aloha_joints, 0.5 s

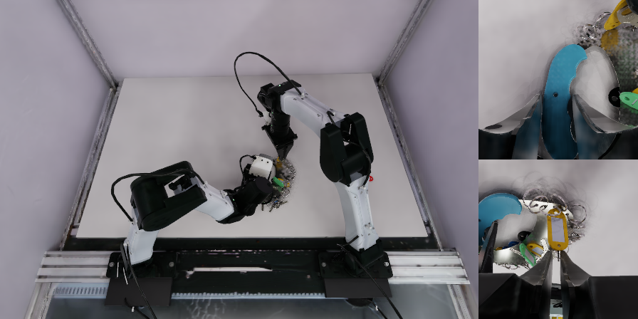R joints 27 130 111 -75 0 5, 346 -122 70, -7 -2 -100, 38 -92 0, 3. L joints -64 118 47 37 -43 -18, 291 -37 20, 89 -25 -39, -31 -95 -10, 28. Camera -115 -1 853, 49 3 -87, 0 -100 -3
[-1.113, 2.057, 0.827, 0.650, -0.753, -0.306, 0.33, 0.473, 2.277, 1.933, -1.306, -0.006, 0.094, 0.04]

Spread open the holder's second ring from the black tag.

[-1.113, 2.057, 0.827, 0.650, -0.753, -0.306, 0.15, 0.473, 2.220, 2.030, -1.442, -0.007, 0.094, 0.00]
